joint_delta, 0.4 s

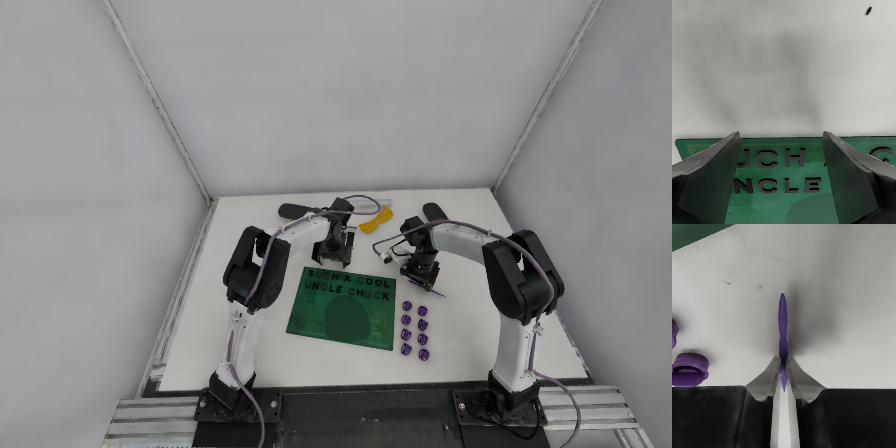R joints 23 114 75 -51 0 -39, 314 -199 18, 1 0 -100, 88 -48 1, 6. L joints -30 125 94 -40 -5 -20, 399 85 27, 30 -6 -95, -16 -99 1, 69. Camera -115 52 825, 64 3 -76, 1 -100 -3

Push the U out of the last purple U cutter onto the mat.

R499500501487500505494 L500500500500500500501
